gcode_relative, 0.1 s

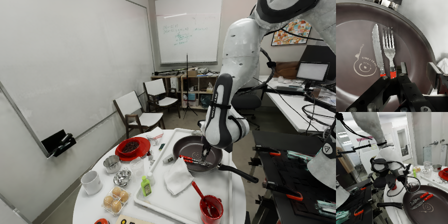R 442 -101 116, 17 -3 -98, 16 99 0, 35. Camera 418 462 681, 30 -84 -45, -95 -30 -9

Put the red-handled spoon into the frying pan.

G91 G1 X-3.7 Y21.8 Z12.8 A-0.2 B-0.2 C-2.0 S34.4
